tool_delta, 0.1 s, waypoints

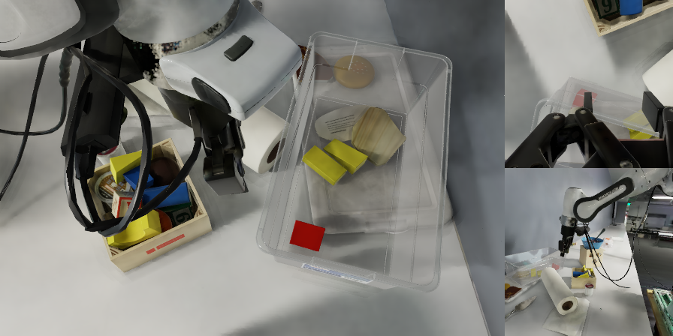R -18 415 219, 17 98 -7, -6 9 99, 53. Camera 570, 0 89 46, 100 0 0

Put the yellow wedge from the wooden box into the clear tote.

R577516482499493489499
